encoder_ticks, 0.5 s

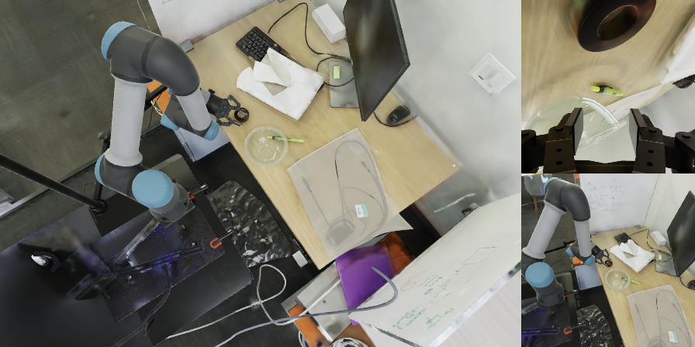R joints -153 -47 135 -197 -150 -79, 426 124 81, 53 -71 -47, 83 31 47, 38. Camera 104 -432 1309, 19 24 -95, 79 -61 0
304,1514,3586,-194,337,1148,38

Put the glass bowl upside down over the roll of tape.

273,1420,3569,83,341,1555,38
